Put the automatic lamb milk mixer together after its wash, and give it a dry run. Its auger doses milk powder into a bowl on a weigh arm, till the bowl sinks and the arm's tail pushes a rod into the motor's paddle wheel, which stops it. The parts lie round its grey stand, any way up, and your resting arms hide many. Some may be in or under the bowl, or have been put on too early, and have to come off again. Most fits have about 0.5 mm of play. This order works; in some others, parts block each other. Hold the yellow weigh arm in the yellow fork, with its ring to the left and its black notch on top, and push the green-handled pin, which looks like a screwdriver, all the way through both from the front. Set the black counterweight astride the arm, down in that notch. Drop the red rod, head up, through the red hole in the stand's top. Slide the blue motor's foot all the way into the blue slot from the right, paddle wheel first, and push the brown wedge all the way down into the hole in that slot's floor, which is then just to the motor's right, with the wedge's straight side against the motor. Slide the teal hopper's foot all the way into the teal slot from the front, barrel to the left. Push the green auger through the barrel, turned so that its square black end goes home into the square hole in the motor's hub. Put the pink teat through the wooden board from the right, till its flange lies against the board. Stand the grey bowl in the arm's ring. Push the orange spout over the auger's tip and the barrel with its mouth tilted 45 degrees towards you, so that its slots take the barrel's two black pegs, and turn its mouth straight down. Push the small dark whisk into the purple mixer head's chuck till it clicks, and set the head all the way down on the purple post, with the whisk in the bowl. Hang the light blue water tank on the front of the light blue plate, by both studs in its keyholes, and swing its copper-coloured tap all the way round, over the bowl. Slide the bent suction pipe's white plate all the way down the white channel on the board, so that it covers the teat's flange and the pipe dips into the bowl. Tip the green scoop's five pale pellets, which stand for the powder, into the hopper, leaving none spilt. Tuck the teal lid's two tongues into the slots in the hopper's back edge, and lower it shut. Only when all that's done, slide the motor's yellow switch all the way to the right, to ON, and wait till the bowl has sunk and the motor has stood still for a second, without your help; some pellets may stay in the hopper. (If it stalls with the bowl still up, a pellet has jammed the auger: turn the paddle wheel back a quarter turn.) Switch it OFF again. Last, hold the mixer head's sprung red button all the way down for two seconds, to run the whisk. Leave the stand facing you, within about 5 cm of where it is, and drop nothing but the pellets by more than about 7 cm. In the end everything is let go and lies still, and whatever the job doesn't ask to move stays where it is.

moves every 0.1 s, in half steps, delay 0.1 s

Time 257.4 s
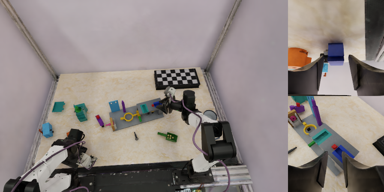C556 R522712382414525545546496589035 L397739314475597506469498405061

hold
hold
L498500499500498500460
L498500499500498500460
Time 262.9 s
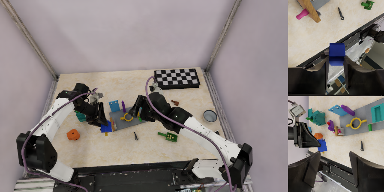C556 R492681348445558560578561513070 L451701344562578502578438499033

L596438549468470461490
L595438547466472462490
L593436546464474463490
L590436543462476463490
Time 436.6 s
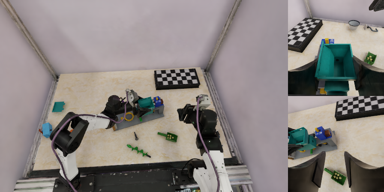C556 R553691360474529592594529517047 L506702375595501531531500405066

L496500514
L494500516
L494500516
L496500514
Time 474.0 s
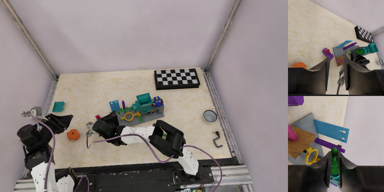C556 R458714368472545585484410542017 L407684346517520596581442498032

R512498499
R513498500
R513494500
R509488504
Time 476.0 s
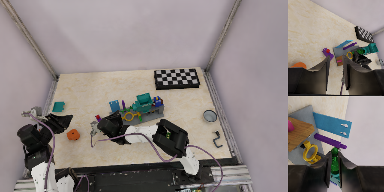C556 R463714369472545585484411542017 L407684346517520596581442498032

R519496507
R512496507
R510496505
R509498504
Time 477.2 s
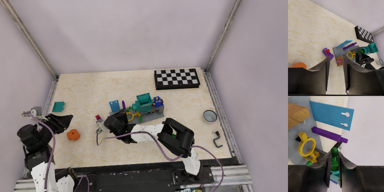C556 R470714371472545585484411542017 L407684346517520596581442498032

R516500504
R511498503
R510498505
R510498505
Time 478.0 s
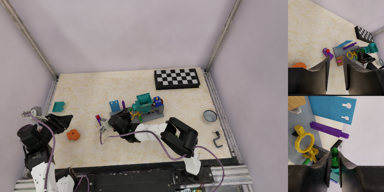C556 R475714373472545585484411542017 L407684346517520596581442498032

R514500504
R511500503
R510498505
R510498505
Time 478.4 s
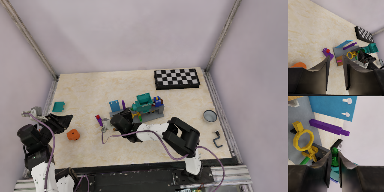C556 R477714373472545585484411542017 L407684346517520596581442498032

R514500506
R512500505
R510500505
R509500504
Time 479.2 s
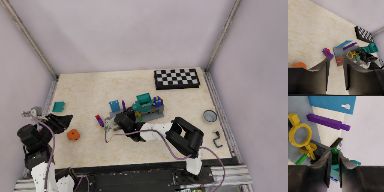C556 R481714375472545585484411542017 L407684346517520596581442498032

R514500506
R512500507
R512502507
R510504507
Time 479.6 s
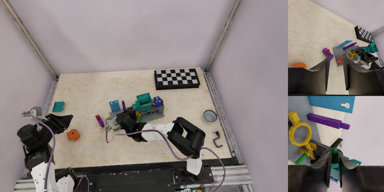C556 R481713374470545584485411542017 L407684346517520596581442498032

R511504509
R511504509
R511504509
R510504507
R510504507501504496490
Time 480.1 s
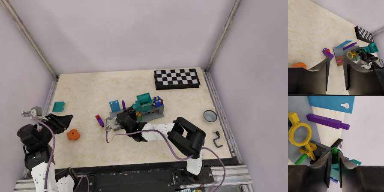C556 R481713375469545584485411542016 L407684346517520596581442498032

R512504505503504495490
R500500500500500500490
hold
hold
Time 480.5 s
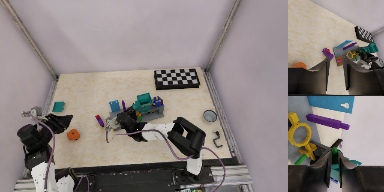C556 R481713375469545584485411542016 L407684346517520596581442498032

hold
R502500501
R504500501
R509500502
R511500503
R511500501
R511500503
R504500501
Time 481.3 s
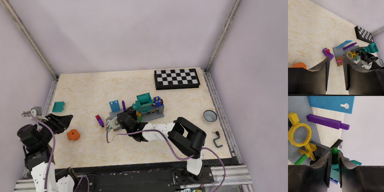C556 R481713375468545584485411542016 L407684346517520596581442498032

R499500498500500500490
R494500495
R494500495
R496500495
R496500495
R497500497
R497500497
R496500495
R497500497
R497500497
R497500497
R497500497
R497500497
R497500497
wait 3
R498500499500500500526
R495500497500498500526
R495500497500498500524
R494502495
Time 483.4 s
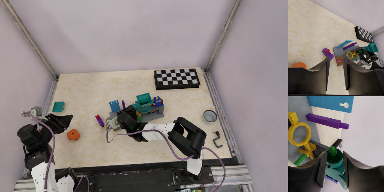C556 R482713375469544584485410542040 L407684346517520596581442498032

R493502496
R493502496
R493502496
R493502496
R493502498
R493502498
R493502498
R493502498
R495502497
R495502497
R495502497
R495502497
R495502497
R495502497
R495502497
R495502497
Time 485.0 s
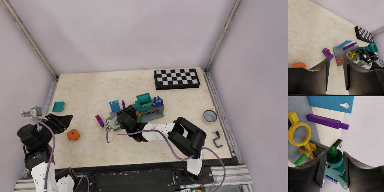C556 R481713375468544584485410542041 L407684346517520596581442498032

hold
hold
R496498495
R495496491
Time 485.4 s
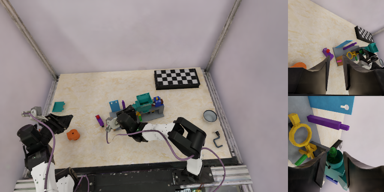C556 R481713374467545583485411542041 L407684346517520596581442498032

R493494483
R491490478
R495488485
R499484488501506504500
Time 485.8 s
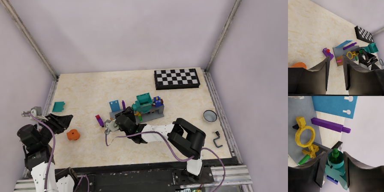C556 R478714371466546582482411542041 L407684346517520596581442498032

R502480493501508504500
R502476493502510506500
R499472490502510506500
R497468490504510507500
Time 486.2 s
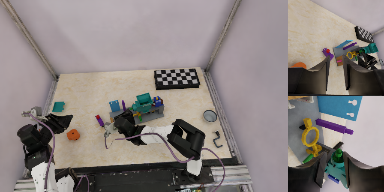C556 R478715369466548581480412543041 L407684346517520596581442498032

R498464492504510507500
R502466499505510509500
R504468505505510509500
R505468509505510509500
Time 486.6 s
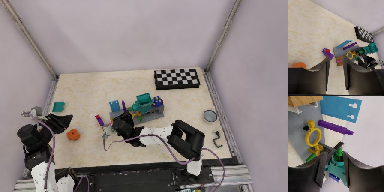C556 R476715366466548581480412544041 L407684346517520596581442498032

R505468509505510509500
R505468509505510509500
R505466509505508509500
R504470507505508509500
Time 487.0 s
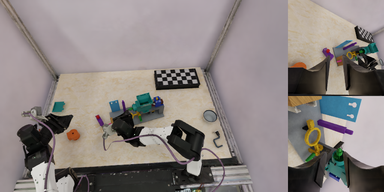C556 R477714367467548581481412544041 L407684346517520596581442498032

R504476505504506505500
R503488503
hold
R502506499
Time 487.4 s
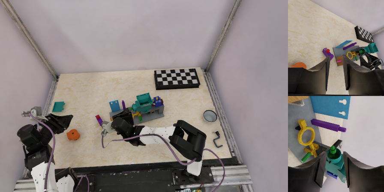C556 R477710367468544584486410542041 L407684346517520596581442498032

R502508499
R499506498
R500506500
R500506500
R500504500
R500504500
R500504500
R499504498
R500504500
R500504500
R499504498
R500504500
R500504500
R500504500
R494478502500502487460
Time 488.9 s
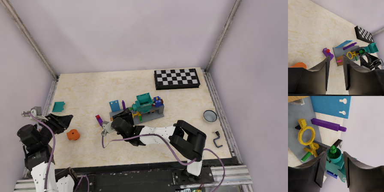C556 R477710367468545584485411542041 L407684346517520596581442498032

R488450503502506472460
R477432507503512460473
R473434506504516451500
R484476503503518439500
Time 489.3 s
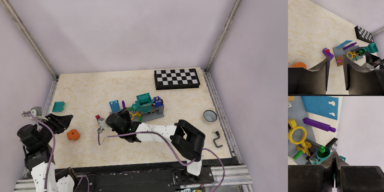C556 R473699369473545585481411541000 L407684346517520596581442498032

R498514499500520429500
R508542500501520425500
R508546500501522427500
R513554500503520432500
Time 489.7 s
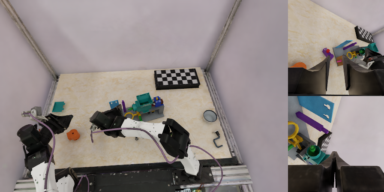C556 R466698370490549587462418542000 L407684346517520596581442498032

R515560500505520438500
R525564499506518444500
R527560500507516452500
R527546498507514460500
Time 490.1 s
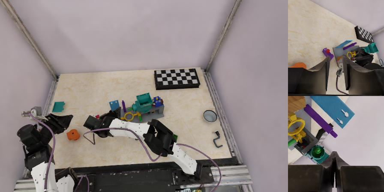C556 R465707371510549586445430546000 L407684346517520596581442498032

R525532501508512471500
R526520503510510476500
R526516505509508481500
R523512506508506483500
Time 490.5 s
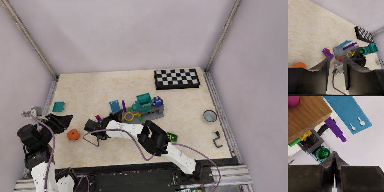C556 R467713371518547586439437548000 L407684346517520596581442498032

R527512507506506486500
R529514508506504486500
R533514507506504486500
R536510508506504486500
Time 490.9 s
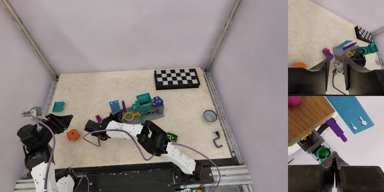C556 R468714371520546586438438548000 L407684346517520596581442498032

R530496510507504490500
R524486512508504493500
R521480508509504495500
R519478507507502496500
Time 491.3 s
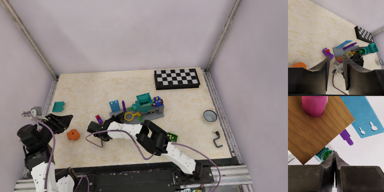C556 R470718371521546586436440548000 L407684346517520596581442498032

R518476505507502496500
R518474505507502496500
R514474506507504496500
R510478505506502498500
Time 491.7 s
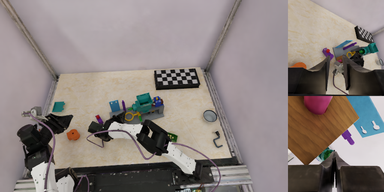C556 R472717372522545586436440548000 L407684346517520596581442498032

R505488503
R502494499
hold
R499504498
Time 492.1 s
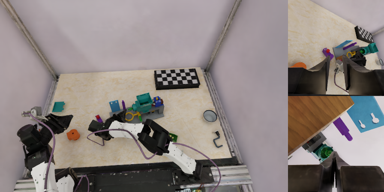C556 R473714372523543587436439547000 L407684346517520596581442498032

R499506498
R499506498
R502506499502500499500
R502506499506500500500
R502504501511500503500
R501498502514502506500
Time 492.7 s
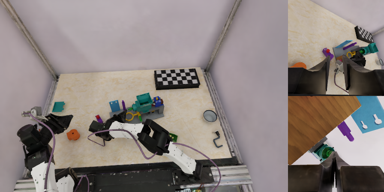C556 R473715372524542588435440546000 L407684346517520596581442498032

R500500500500500500500
R500500500500500500500
hold
hold
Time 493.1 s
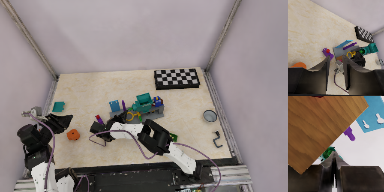C556 R474716372524540589435439545000 L407684346517520596581442498032

R501500502
R503500503503500503500
R503500503
R504498505506500505500
R504494507508502506500
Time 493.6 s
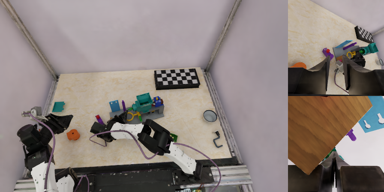C556 R474716372523540589434439544000 L407684346517520596581442498032

R505494509510502507500
R507492510513502509500
R510492512515502508500
R510490514517504509500
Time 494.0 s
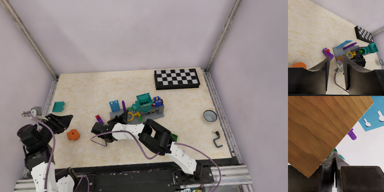C556 R475716372522537590435437542000 L407684346517520596581442498032

R506486515518504511500
R501484512514502511500
R501484510511502509500
R500486508509502508500
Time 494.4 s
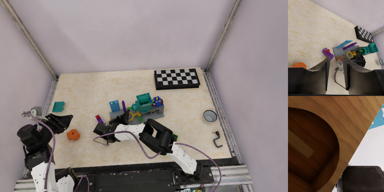C556 R477716373522534592436434539000 L407684346517520596581442498032

R500488508508504506500
R500488508506504507500
R500488508506504507500
R500490508506504507500
